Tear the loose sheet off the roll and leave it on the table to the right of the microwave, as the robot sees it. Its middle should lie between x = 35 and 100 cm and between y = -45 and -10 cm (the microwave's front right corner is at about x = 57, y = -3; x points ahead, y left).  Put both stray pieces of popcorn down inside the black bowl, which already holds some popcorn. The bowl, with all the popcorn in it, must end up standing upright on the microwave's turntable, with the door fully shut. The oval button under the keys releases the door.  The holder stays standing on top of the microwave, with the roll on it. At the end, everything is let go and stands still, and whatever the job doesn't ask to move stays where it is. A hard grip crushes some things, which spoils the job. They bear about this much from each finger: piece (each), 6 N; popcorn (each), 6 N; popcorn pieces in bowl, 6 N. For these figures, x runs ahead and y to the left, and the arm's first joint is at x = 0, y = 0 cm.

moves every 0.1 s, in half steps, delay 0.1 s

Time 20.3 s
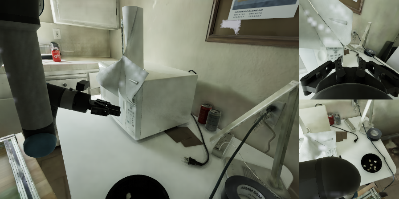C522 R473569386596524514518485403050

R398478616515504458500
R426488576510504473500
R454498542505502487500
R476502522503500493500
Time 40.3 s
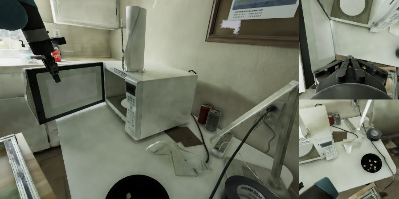C522 R408550405519597515569498428001

R681552375502540462540
R677556369502540457540
R673560364498540452531
R671562361499542450518
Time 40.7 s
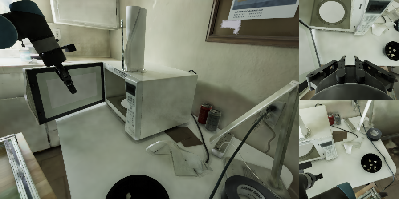C522 R427555392534593513557490418035

R667562359498542448505
R666564357498542448505
R663566359496542449500
R658568360497540451500
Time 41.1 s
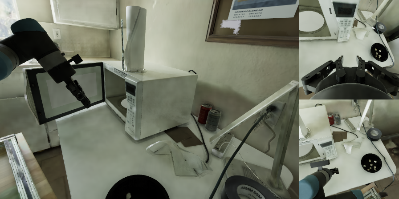C522 R451564375557582504536479409046

R651572367497538453500
R645576372496536456500
R633580380496534459500
R626584387497532461500
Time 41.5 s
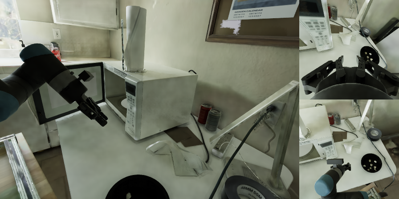C522 R468571362570571495519474405046

R618590393496532463500
R614596398496530463500
R607596405498528465500
R602592412497526468500
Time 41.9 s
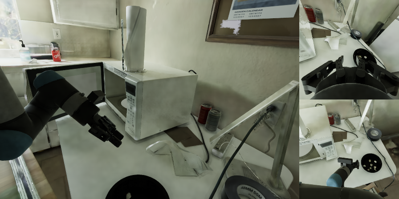C522 R485583348580558483500471404046

R583578427498522472500
R565564440498518480500
R543542457498512487500
R525526473499508491500
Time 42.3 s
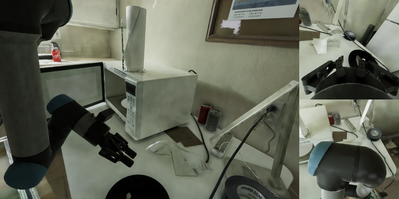C522 R495592340584549476489471405046

R513514484499504496500
R506506488
R503502493
R501500494
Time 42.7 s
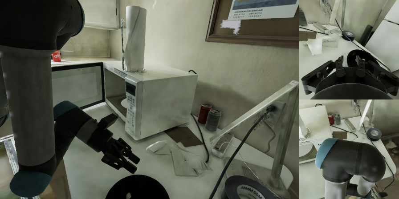C522 R497594338584548474487472405046

R501500494
hold
hold
hold
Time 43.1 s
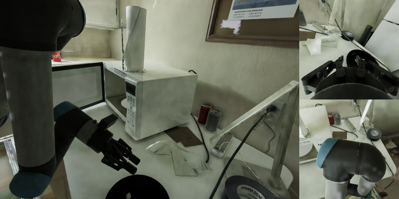C522 R497594338584547474487471405046

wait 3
R509512499
R518526497
R533544494
R543556492
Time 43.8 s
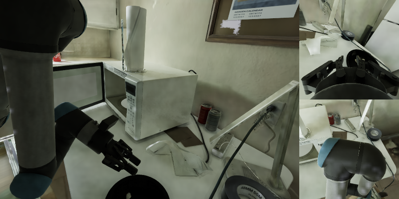C522 R498595338584547474487471405046

R546558490
R545558488
R539550490
R535544490
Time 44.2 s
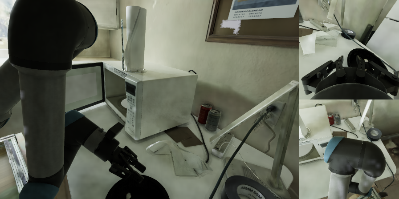C522 R503603336584548474487471405046

R524532493499500498460
R517520496499500498460
R509512496499500498460
R506506498
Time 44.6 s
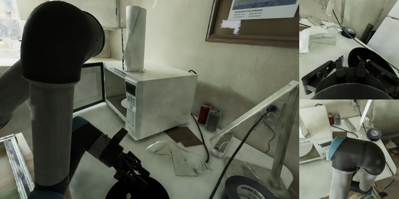C522 R506606336584547474487471405039

R503502498500500500468
R502502499500500500482
R500480500500500500486
R500460500500500500486
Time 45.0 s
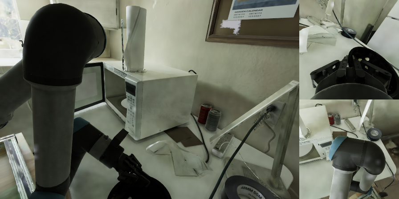C522 R506607335584547474487471405014

R500430503500500500486
R496404505
R484396523500496500490
R471396542500492500490
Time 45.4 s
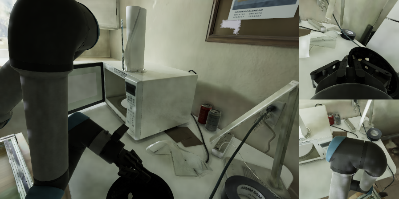C522 R506599336584547474487471405014

R446414579500486500490
R426430610500480500490
R410446636500476500490
R398456654500472500490
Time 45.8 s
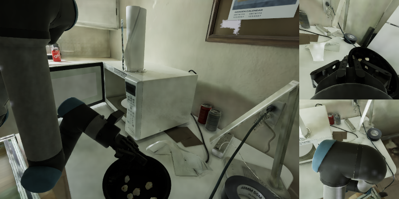C522 R502590343585547478492470405014

R392462663500470500490
R388466668502470499490
R386468668502468499490
R383470667502468499490
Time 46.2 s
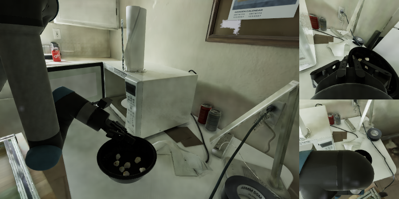C522 R488585365588547490505470405014

R379474665502466499490
R376476665500464500490
R371482661500462500490
R370484659500460500490
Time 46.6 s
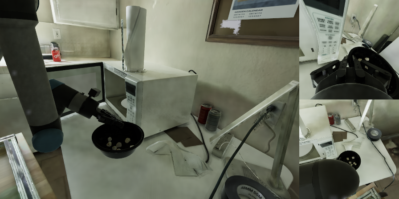C522 R474583385588547503519470406014

R365488656503456500490
R361492654503454500490
R357496651503452500490
R355498648502452499490
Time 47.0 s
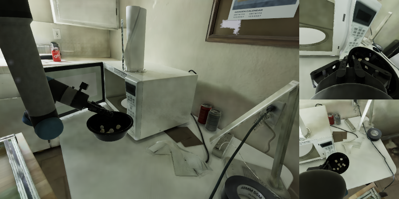C522 R458582404586548519536470411014

R355500648502452499490
R355504648502450499490
R364506654500448500490
R375508660500448500490
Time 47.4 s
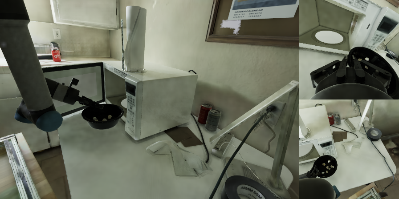C522 R441582422581547536553471420014

R407510667500448500490
R439510674500448500490
R481512672500450500490
R518512668500454500490
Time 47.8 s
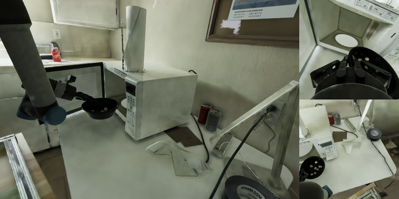C522 R432583442571547552569471433014

R539512653500460500490
R552510637500464500490
R550508609500472500490
R544506587500478500490
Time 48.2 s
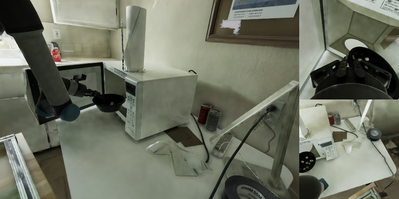C522 R435585458562547563578471444014

R530504557500486500490
R519504533498492501490
R510502518
R503502508
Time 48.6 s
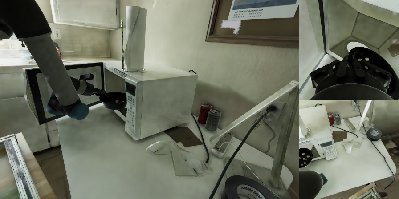C522 R440585466558547567582471450014

hold
hold
hold
hold
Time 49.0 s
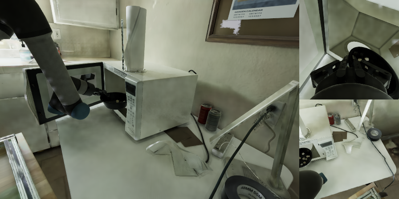C522 R440586467557548567582471451014

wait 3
R512500514502496499490
R526502526503492498490
R547508550505486497490
R567516568505482497490
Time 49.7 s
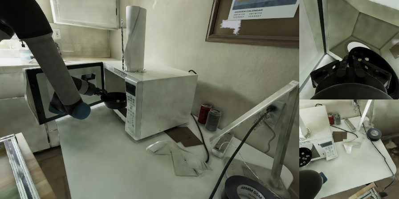C522 R441586468556547568583471452014

R581522580505482497490
R588526585503482498490
R590530583502484499490
R588530580502488499490
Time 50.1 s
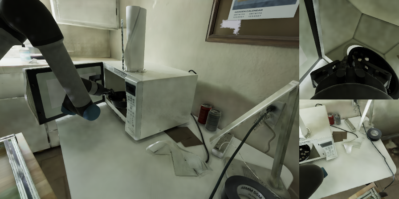C522 R450587477552545573586471457014

R584528575500492500490
R579526571
R571524563
R563520556
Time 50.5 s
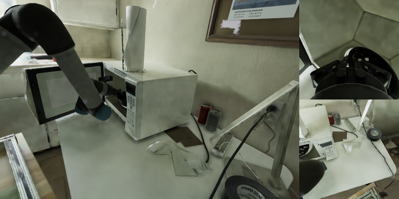C522 R461590488549544575587471461014

R546524541
R531528527
R520524515
R512520506
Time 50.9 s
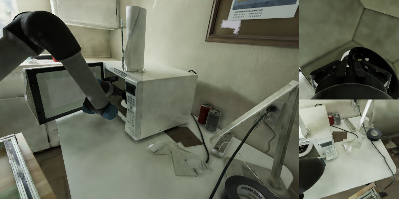C522 R465592492549544575587471461014

R507514503500502500531
R504512499500502500531
R502510499500502500531
R502508499500502500531
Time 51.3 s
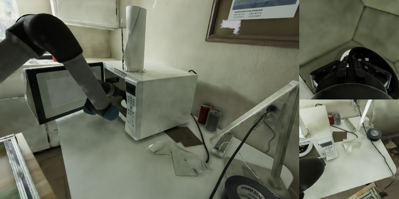C522 R467594493549544575587470461023

R492496486503500498522
R486484473508500497508
R476468451512500496500
R469456434514500495500
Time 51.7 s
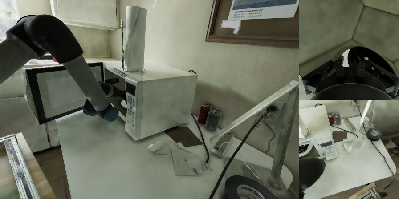C522 R466594491550543575587470460045

R457448411514506502500
R445444394513510508500
R432446374509518523500
R419450359505526535500
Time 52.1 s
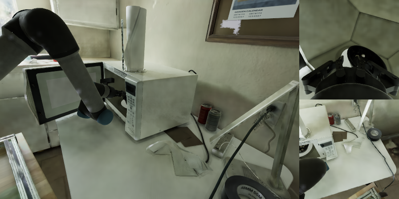C522 R460589480551540576586474456045

R413456355500528542500
R413460355498530546500
R419466371497528544500
R426470384498524538500
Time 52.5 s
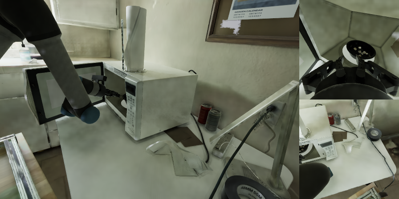C522 R452585466552547571584487447045

R440476408497520531500
R451480427497514524500
R468486451499510516500
R479490471500506510500
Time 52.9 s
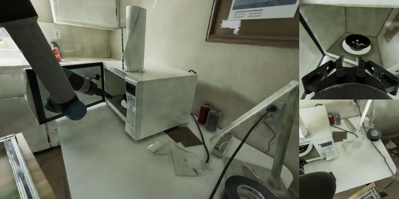C522 R444582453551556565580498440045

R487492482501504504500
R493494490
R495494493
R497494495
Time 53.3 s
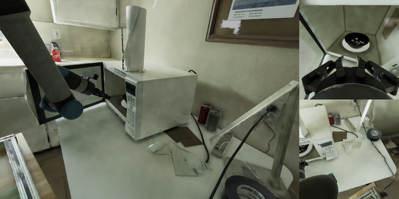C522 R443582451551557564579500438045

R498492497
R497494500
R498496501
hold
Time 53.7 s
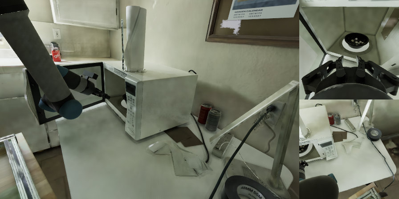C522 R443581451551557565579500438045

hold
hold
hold
R489486491495500503460
R479468481491502509460
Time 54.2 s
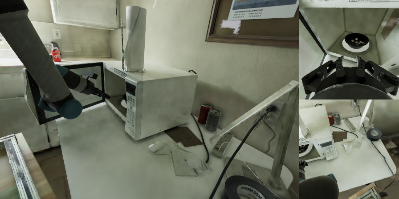C522 R443581451551557565579500438045

R457434459483504514460
R439404440478508520490
R418378425470510526469
R403360414465512530482
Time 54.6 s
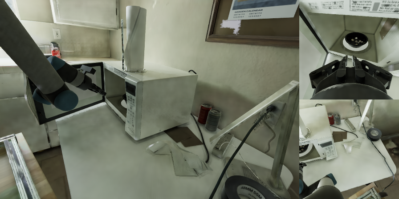C522 R439574447548563560578500437012

R383354413462514534495
R370352415459514536495
R352354428459518539500
R337358438458520541500
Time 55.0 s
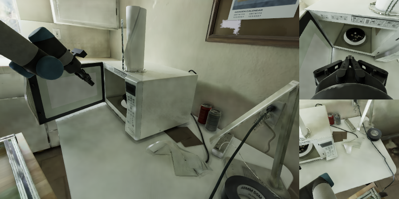C522 R426558438542578547574501433001

R323366456458522544500
R313374467456524545499
R304384481458524544499
R298392490459522543499
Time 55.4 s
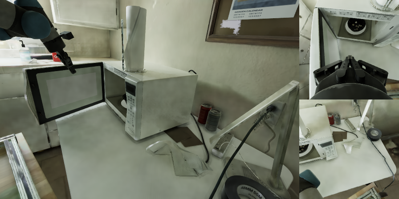C522 R405542433529591529568502427001

R296414511467518533499
R294438530476514524499
R308466544484508516499
R325488549491504509499
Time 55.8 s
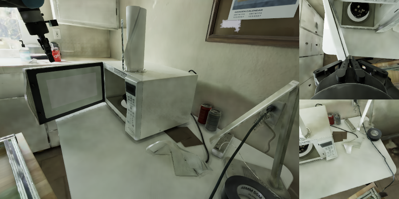C522 R378530434515598513561501421001

R363526542495502503499
R400560531
R437592518
R465614505
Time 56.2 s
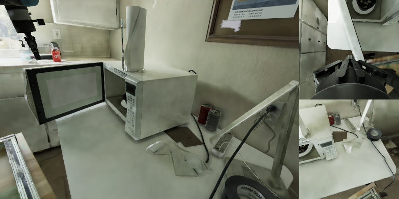C522 R362533439514598511561500420001

R496604491
R520586476
R545558463
R564536452
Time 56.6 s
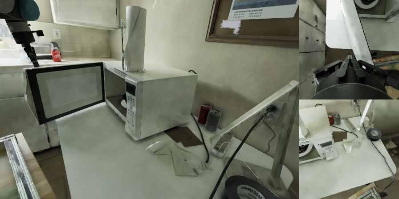C522 R361544438514598511561500420001

R585520440502500496499
R600510430505500494499
R621506422508500490499
R640504417511500488499
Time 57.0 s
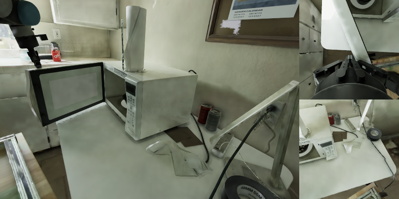C522 R370547431515598511560500420001

R661502416513500484499
R676502416515500482499
R689502424513500481499
R697502433513500481499
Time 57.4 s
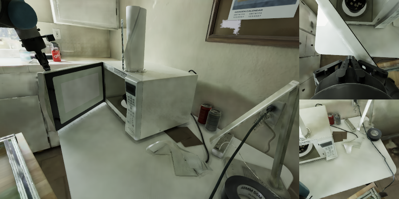C522 R391547420522596517560501420001

R702504447513500481499
R705502459515500480499
R703502473513500481499
R699502485513500481499
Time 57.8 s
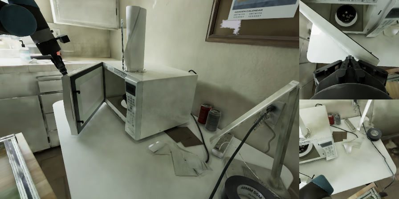C522 R415547415529593523560501420001

R689502497512500482499
R678504507510500483499
R660504515508500487499
R644504521508500490499
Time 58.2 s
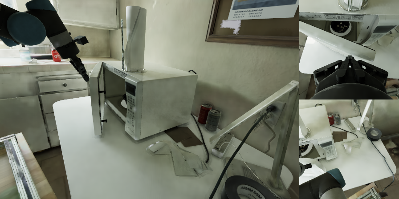C522 R435547414535590527560500420001

R626502524506500491499
R614502527505500494499
R600500525
R588500524
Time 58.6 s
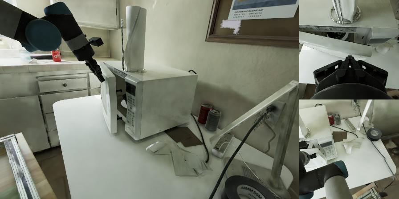C522 R451547418539587530560500420001

R563500517
R544500511
R526502506
R517502503
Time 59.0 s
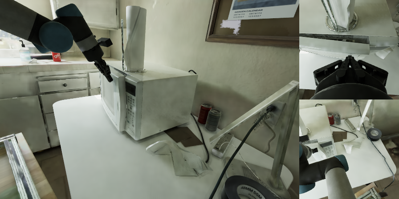C522 R458547420539587530560500420001

R511502502
R508502501
R507502500
R504502499
